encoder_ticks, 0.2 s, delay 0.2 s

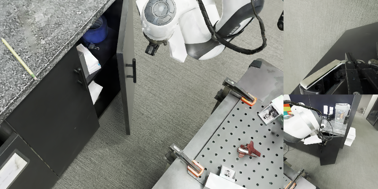R joints -12 41 2 -113 -74 162 41, 620 -105 -71, 27 -33 -90, -26 88 -40, 2. Camera 226 407 817, 30 -34 -89, -74 -67 0
1907,2517,2076,761,1201,3887,2512,2

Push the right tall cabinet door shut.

1930,2641,2034,898,1070,4020,2615,2
